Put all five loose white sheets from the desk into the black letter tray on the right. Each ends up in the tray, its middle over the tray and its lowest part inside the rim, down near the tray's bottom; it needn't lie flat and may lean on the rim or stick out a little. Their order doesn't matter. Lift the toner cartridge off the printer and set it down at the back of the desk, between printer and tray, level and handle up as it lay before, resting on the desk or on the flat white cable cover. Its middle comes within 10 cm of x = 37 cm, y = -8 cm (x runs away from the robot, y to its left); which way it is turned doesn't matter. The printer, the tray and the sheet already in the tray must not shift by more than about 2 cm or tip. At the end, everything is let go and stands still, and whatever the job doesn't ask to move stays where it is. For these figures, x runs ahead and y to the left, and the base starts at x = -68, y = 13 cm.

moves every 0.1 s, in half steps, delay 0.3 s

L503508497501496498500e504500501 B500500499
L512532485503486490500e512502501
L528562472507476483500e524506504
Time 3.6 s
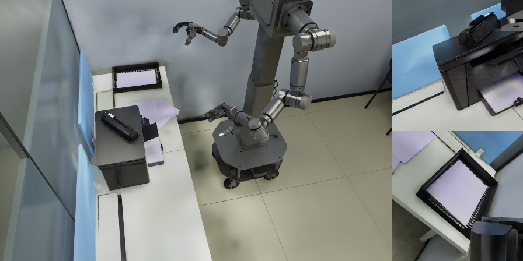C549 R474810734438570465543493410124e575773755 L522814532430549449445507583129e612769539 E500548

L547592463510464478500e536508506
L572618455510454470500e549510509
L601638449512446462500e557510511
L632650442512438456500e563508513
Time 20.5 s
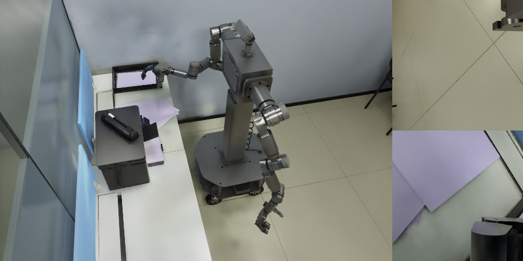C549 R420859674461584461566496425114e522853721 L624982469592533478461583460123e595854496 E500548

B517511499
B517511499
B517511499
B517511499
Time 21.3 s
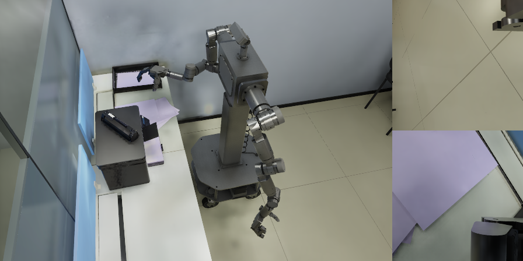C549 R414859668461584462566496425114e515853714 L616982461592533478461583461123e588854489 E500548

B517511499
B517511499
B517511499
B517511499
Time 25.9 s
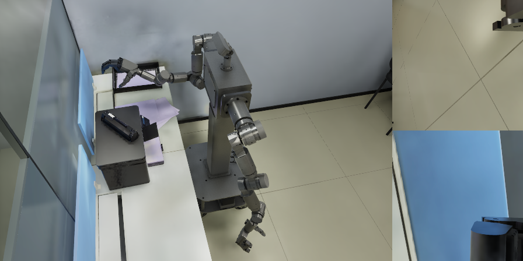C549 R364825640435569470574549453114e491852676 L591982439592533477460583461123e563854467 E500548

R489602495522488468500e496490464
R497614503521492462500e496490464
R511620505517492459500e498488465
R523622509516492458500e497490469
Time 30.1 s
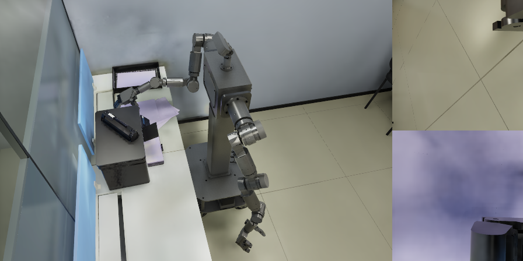C549 R378897641519598489596479480114e489846657 L591982439592533477460583461123e563854466 E500548

R500506500
R500506500
R500506500
R500500500
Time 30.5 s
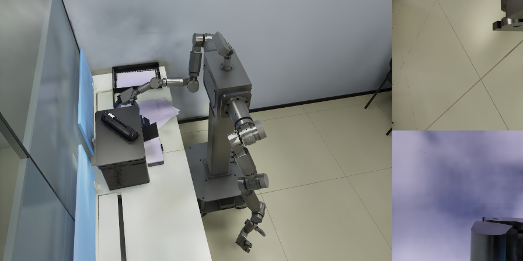C549 R377898641519598489596479480114e489846657 L591982439592533477460583461123e563854467 E500548

R500500500
hold
hold
R500502500
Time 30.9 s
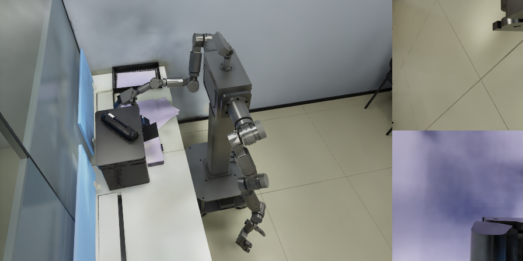C549 R377898641518598489596480480114e489846658 L591982439592533477460583461123e563854467 E500548

R500504500
R511504496500496500500
R522502493500490500500
R529502490500488500500
R529504490500488500500
R529504490498488500500
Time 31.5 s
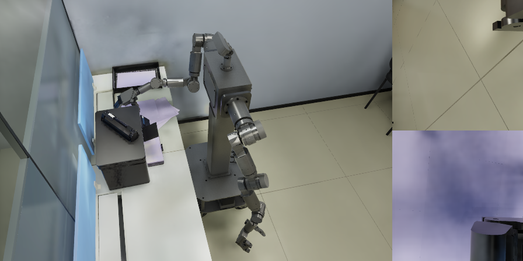C549 R379898641518598490596480482115e490847659 L591982439592533477460583461123e563854466 E500548

R524502493498490500500
R524504493500490498500
R526502494500490500500
R528502492500490500500
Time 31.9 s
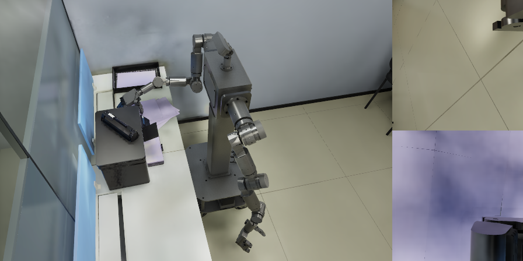C549 R384898639519598491598480491115e494850663 L591982439592533477460583461123e563854466 E500548

R528504492500488500500
R526502492500488500500
R524504493500490500500
R511494496
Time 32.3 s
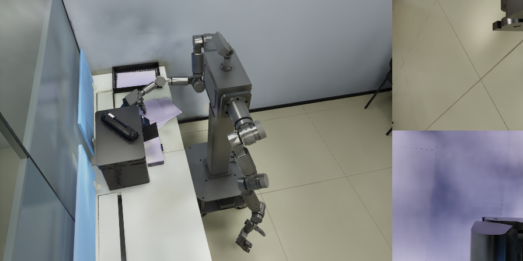C549 R390898637519598493598480499115e497852667 L591982439592533477460583461123e563854466 E500548

R504486499
R484476482
R467468464500496500500
R461462454
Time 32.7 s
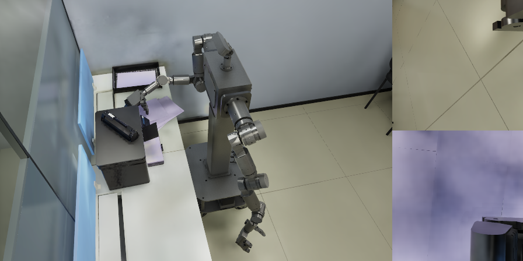C549 R394898636520598494598480505115e498852670 L591982439592533477460583461123e563854466 E500548

R461466456500496500500
R477480474
R491494494
hold
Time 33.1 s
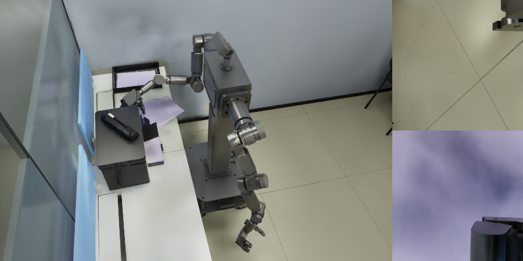C549 R388892629521598494598480506115e493850665 L591982438591533476460583461123e563854466 E500548

hold
hold
hold
R497510505500504500500
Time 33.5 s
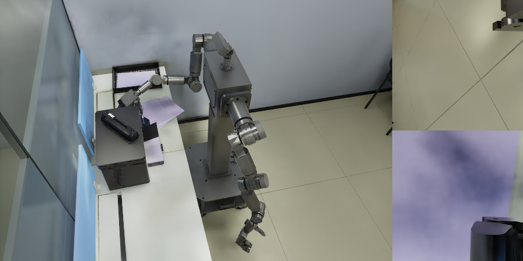C549 R386890626520598494598480507115e490849663 L591982438592533476460583461123e563854466 E500548

R493520511500508500500
R493524513500510500500
R493524515500510500500
R491524514500510500500
R491524514500510500500
R494516509500508500500
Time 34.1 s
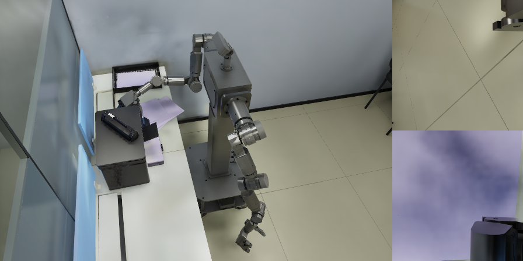C549 R384894629520598493598480501115e491849663 L591982438592533476460583461123e563854466 E500548

R497514503
R500516500
R513510499500498500500
R523502497500494500500
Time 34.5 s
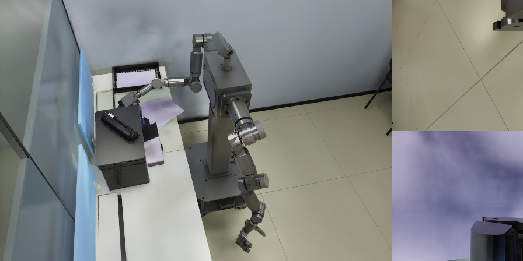C549 R383898631520598492598479496115e492849662 L591982438592533476460583461123e563854466 E500548

R529502498500494498500
R530502496500494498500
R530502496500494500500
R530502496498494500500
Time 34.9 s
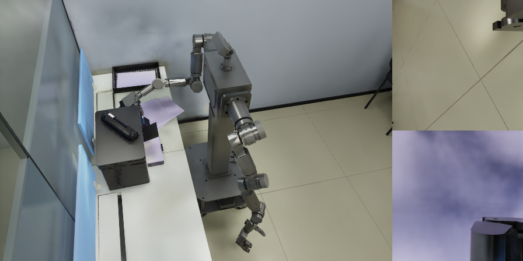C549 R385898631519598493598480498115e493850663 L591982439592533477460583461123e563854466 E500548

R530504496498494500500
R521504499
R521502499500496498500
R526500496500494498500
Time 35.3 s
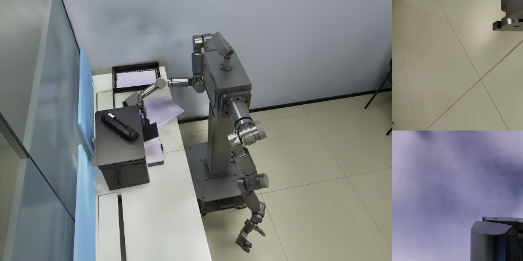C549 R391898630520598493598480502115e498851665 L591982439592533477460583461123e563854466 E500548

R530502496
R530504496500494500500
R530502496500494500500
R531502497500494500500
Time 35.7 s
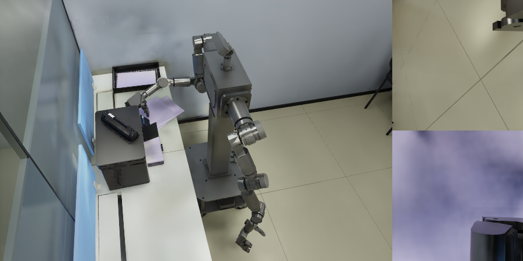C549 R397898630520598494598480505115e502853666 L591982438592533476460583461123e563854466 E500548

R530502496500494500500
R521502497
R517502506500494498500
R519502517500492498500
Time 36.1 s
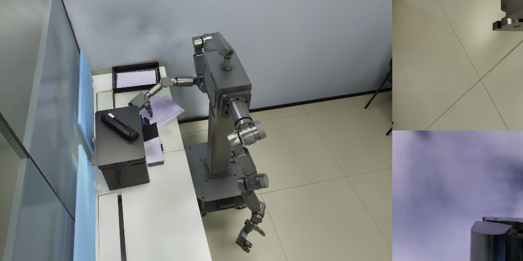C549 R403898629520598495598481510115e506854669 L591982438592533476460583461123e563854466 E500548

R520502521500492500500
R522502521500492500500
R522502521500492500500
R517502516500492500500
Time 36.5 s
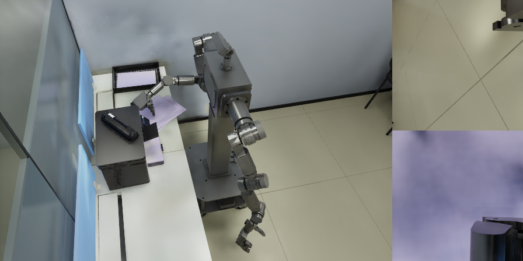C549 R406898631521598496597480514116e508855672 L591982438592533476460583461123e563854466 E500548

R517502516500492500500
R520502519500492498500
R522502521500492498500
R520502521500492500500
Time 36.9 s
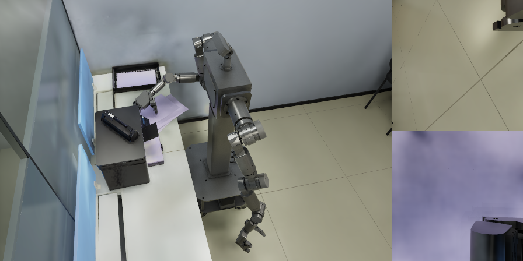C549 R410898635520598497596481520115e509855681 L591982438592533476460583461123e563854466 E500548

R522502519500492500500
R517502516500492500500
R503470505
R493436496
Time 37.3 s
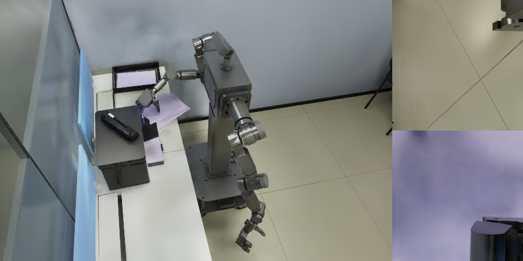C549 R414898639521598499595480526115e510855688 L591982439592533477460583461123e563854466 E500548

R503446503502500517495
R522468513503498531494
R533478516501498533500
R531474515502498535500
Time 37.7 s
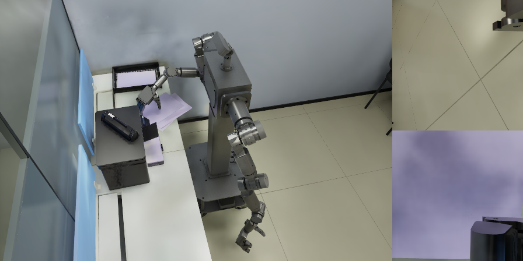C549 R415891640519598499594482528111e512855691 L591982439592533477460583461123e563854466 E500548

R534476514502498535495
R534476514500498535495
R533478516500498535500
R533478516501498533500
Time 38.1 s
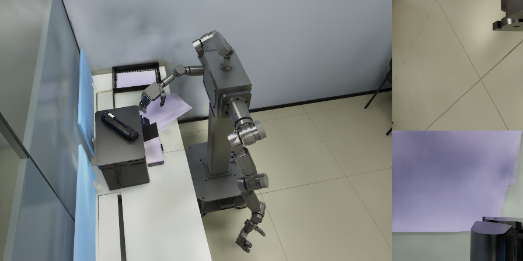C549 R421884644488599503595510530104e527852699 L591982439592533477460583461123e563854466 E500548

R536476514499498533496
R535472510497498532500
R533474509497498532500
R532474513500498535500
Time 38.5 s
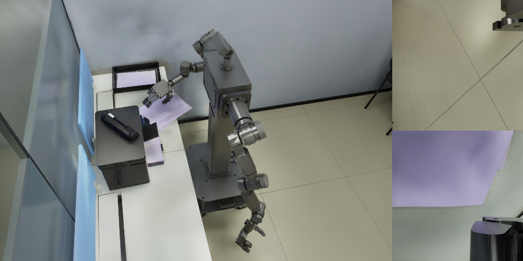C549 R427880647464593506589532533101e537847706 L591982438592533477460583461123e563854466 E500548

R532474513500498535495
R532474513500496535495
R530474513500496535500
R529474515500498537500
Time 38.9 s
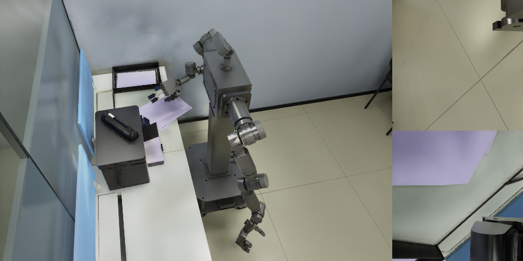C549 R433874650441580506577554535095e548846692 L591982438592533476460583461123e563854466 E500548

R529476515500498537496
R529474515502496535500
R517484508502498519500
R503498503
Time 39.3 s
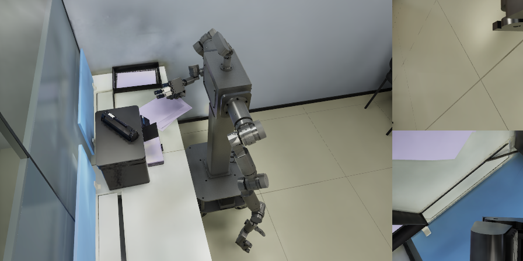C549 R440869654421561506558572537090e550845687 L591982438592533476460583461123e563854466 E500548

hold
hold
hold
hold
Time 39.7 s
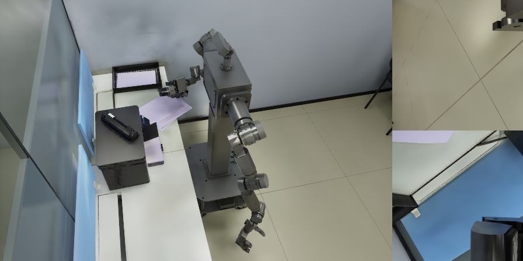C549 R443866655414551506549578539085e549845688 L591982438592533476460583461123e563854466 E500548

R506506499e499500504
R518520500500496500500e499500512
R534538504498492500500e497500524
R551552509498490500500e496498534
R566560517498490500500e497496542
R573560529498492500500e495494548
R579556542e495492550
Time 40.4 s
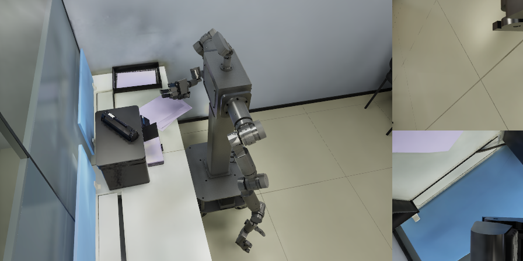C549 R449874656414551501547579540086e549845692 L591982438592533476460583461123e563854466 E500548

R578548554e495490550
R574538562498502498500e493490548
R565528566500504498500e492490543
R554520561502506500500e492490537
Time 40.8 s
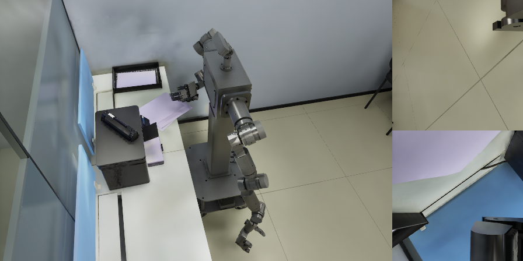C549 R463884663414551498545579541086e548843700 L591982438592533477460583461123e563854466 E500548

R540512548e492494527
R524506530e496496516
R508502512e501498506
hold
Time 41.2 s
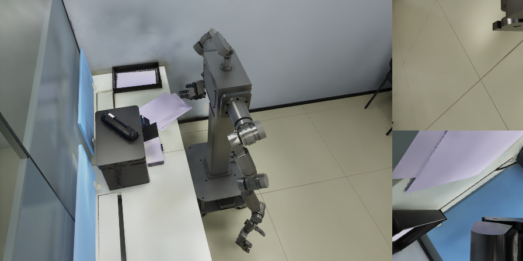C549 R476890675414551501547579540086e546841708 L591982438592533477460583461123e563854466 E500548

hold
hold
hold
R500510500500502500500 L500514500
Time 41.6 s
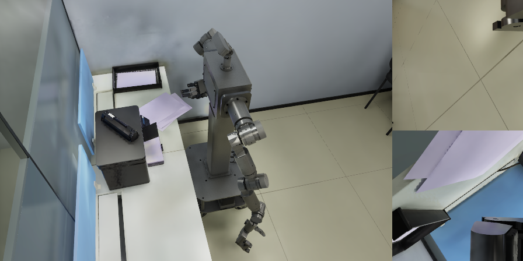C549 R479890678414551501547579540086e546842710 L591982438592533477460583461123e563855466 E500548

R498520498 L500526498
R498528498 L500530500
R498528498 L500530500
R500518498 L500520500
R500520498 L500520500
R498526498 L500524500
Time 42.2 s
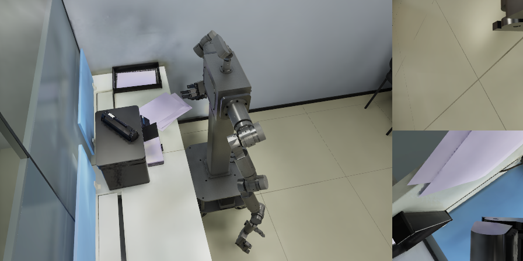C549 R478895678414551502547579540086e547846709 L591987439592533476460583461123e563859466 E500548

R498532498502502500500 L500530500
R498526498 L500518500
R498514500 L500506500
R500504500
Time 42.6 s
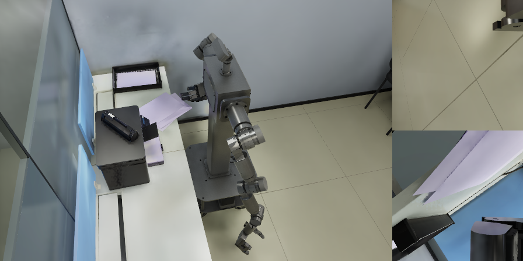C549 R478898677414551502547579540086e547849709 L591991438592533476460583461123e563863466 E500548

hold
hold
hold
hold
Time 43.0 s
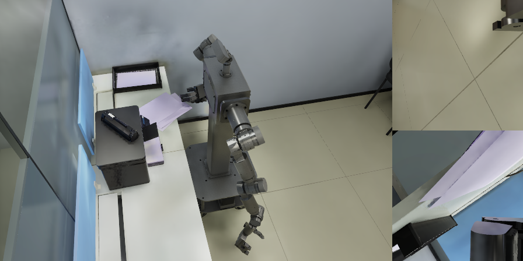C549 R478901678414551504548578540086e546852709 L591992439592533476460583461123e563865467 E500548

R494510492
R487518487498498500500
R485520486
R485520486
R490514492
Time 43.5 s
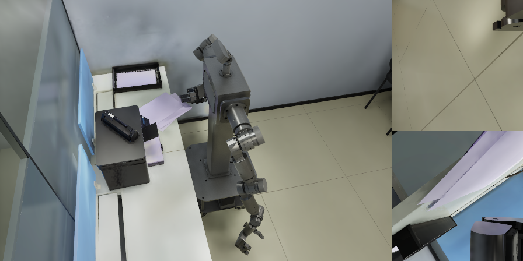C549 R476903676414551503548578539086e544853708 L591992438592533476460583461123e563865467 E500548

R486506489
R481502483
R478502481
R479502483
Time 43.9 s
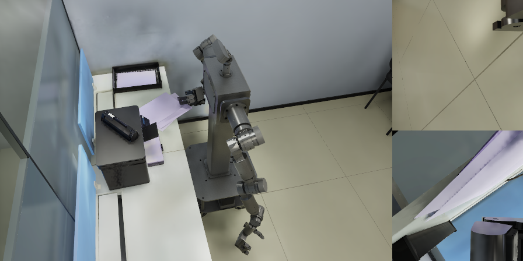C549 R474905674414551503548579539086e540855707 L591992438592533476460583461123e563865467 E500548

R481500483
R483500486
R485502486
R486502489
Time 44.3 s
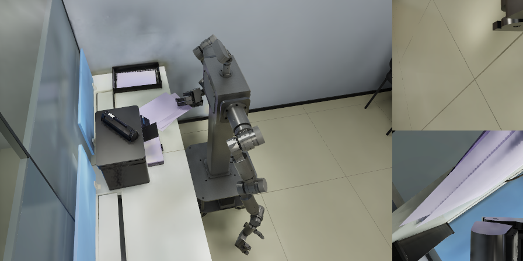C549 R470906671414551503548579539086e540856706 L591992438592533476460583461123e563865467 E500548

R488502489
R488502489
R490502492
R492500492
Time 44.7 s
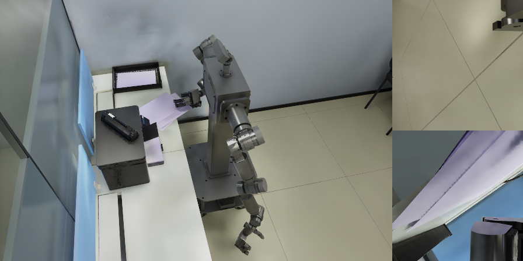C549 R467906668414551503548579539086e539857705 L591992438592533476460583461123e563865467 E500548

R492500492
R491502494
R493502494
R495502495
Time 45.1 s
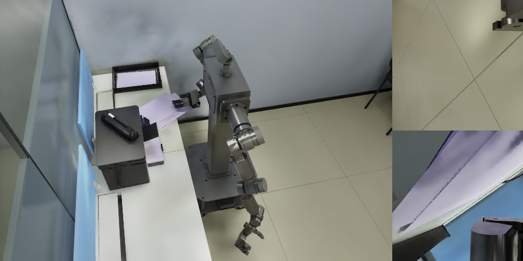C549 R464906666414551503548579539086e539857704 L591992438592533476460583461123e563865467 E500548

R495502495
R495500495
R495500497
R495500497
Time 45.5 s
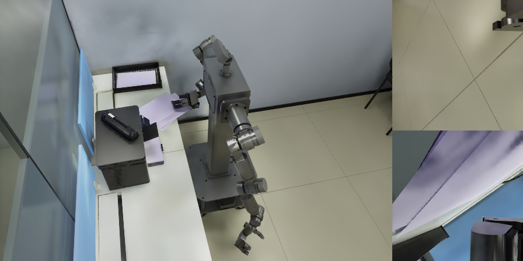C549 R463906665414551503547579539086e538858703 L591992438592533476460583461123e563865467 E500548

R497502497
R497502497
R497500497
R497500497
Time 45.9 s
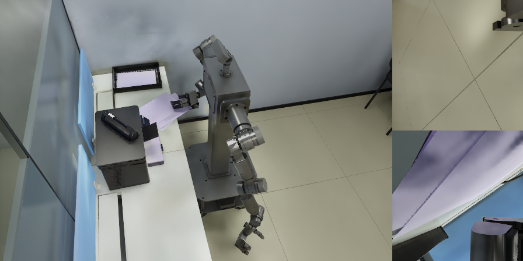C549 R462906664414551502547579539086e538858703 L591992438592533476460583461123e563865467 E500548

R497502495
R497502495
R497502497
R497500497
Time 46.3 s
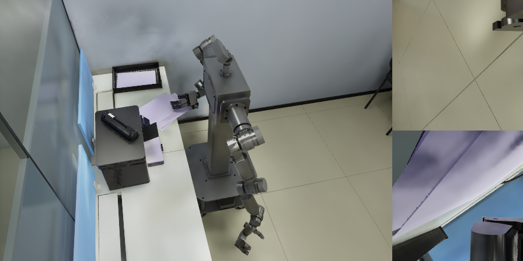C549 R461906663414551503548579539086e538858703 L591992438592533476460583461123e563865467 E500548

R495500497
hold
R500502500500500498460
R500502500500500498460
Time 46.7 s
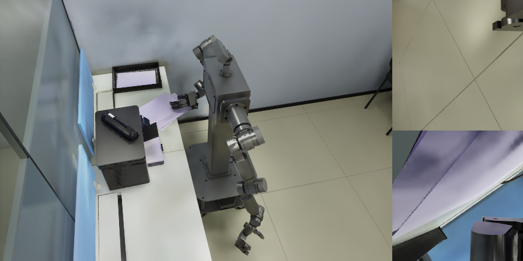C549 R461906663414551503547579539086e537858702 L591992438592533476460583461123e563865467 E500548

R500500500500500500475
R500500500500500500462
hold
R500502500500500500506
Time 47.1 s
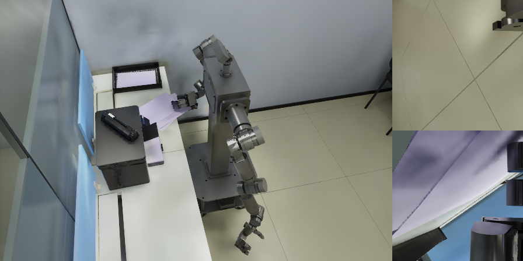C549 R460905662413550502547579539012e537858702 L591992438592533476460583461123e563865467 E500548

hold
hold
hold
hold
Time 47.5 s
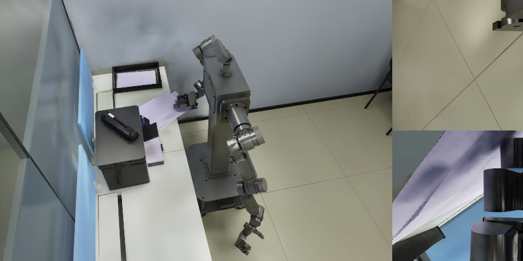C549 R460905662413550502547579539006e537858702 L591992438592533476460583461123e563865467 E500548

hold
hold
hold
hold
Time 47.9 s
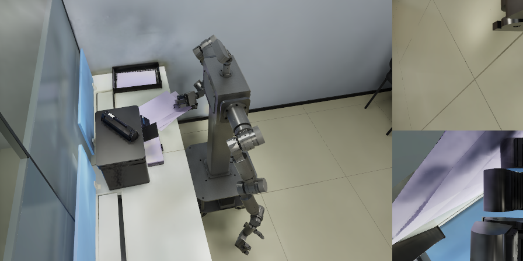C549 R460905662413550502547579539006e537858702 L591992438592533476460583461123e563865467 E500548

hold
hold
hold
hold
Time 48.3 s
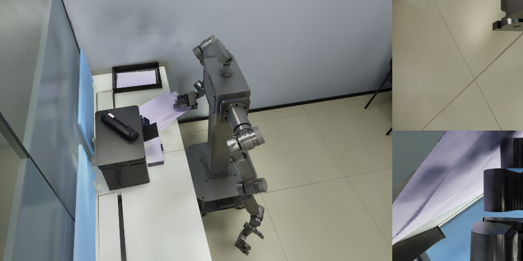C549 R460905662413550502547579539006e537858702 L591992438592533476460583461123e563865467 E500548

hold
hold
hold
hold
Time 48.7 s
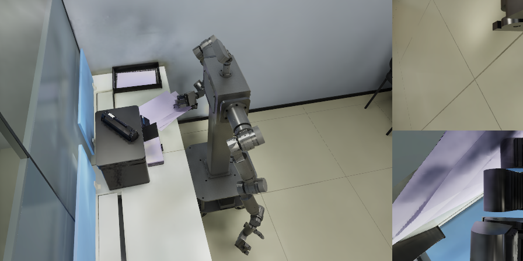C549 R460905662413550502547579539006e537858702 L591992438592533476460583461123e563865467 E500548

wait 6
R500486500
R500472500
R477444509502504498505
R453422518502510498505
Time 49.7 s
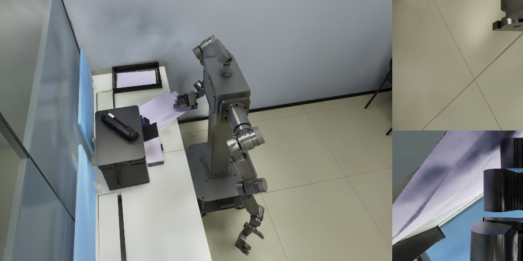C549 R460905662414550502547579539006e538858702 L591992438592533476460583461123e563865467 E500548

R446412523500514502506
R446412521500514500506
R444412520500512500506
R446412521500512500505
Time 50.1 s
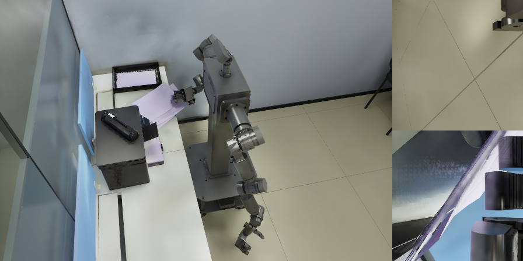C549 R452890665414551507550578537003e548853703 L591992438592533476460583461123e563865467 E500548

R446412521502512500505
R444412520502512502506
R444412520500512502506
R444412520500512500506e493502503
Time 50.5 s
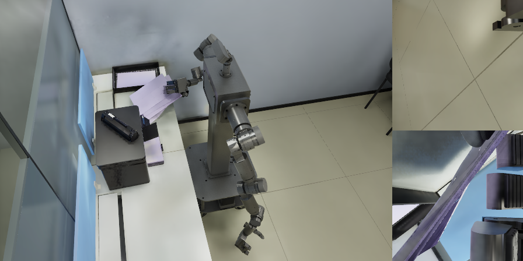C549 R440872669416552515554578533003e552850704 L591992438592533476460583461123e563865467 E500548

R444412520502514500505e486506507
R444410522502514502505
R446410521500512502506
R444410520500512500506
